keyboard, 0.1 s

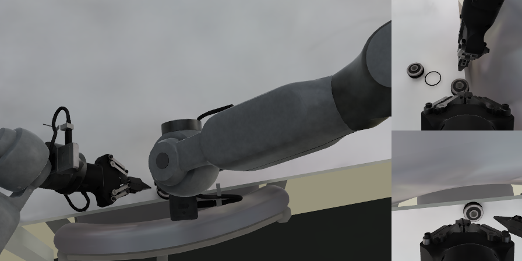R -30 1031 311, -3 98 20, -99 -1 -11, 0. L -92 1021 295, 67 74 8, 11 1 -99, 0. Camera 1083, 0 93 38, 100 0 0

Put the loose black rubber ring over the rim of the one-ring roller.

L> a1
